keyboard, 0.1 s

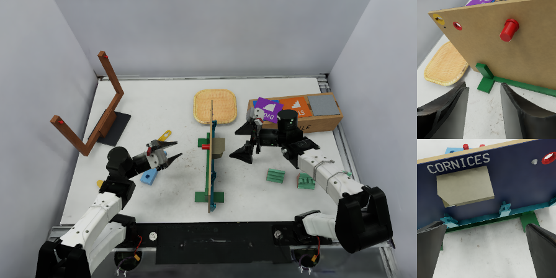R 78 764 435, -95 24 20, 23 10 97, 89. L -125 758 409, 88 4 47, 41 40 -82, 38. Camera 959, -2 86 51, 100 2 0

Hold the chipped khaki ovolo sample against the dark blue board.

R> a1 f2 w2 L> d6 f12 w8 i4 e5 j1 x1
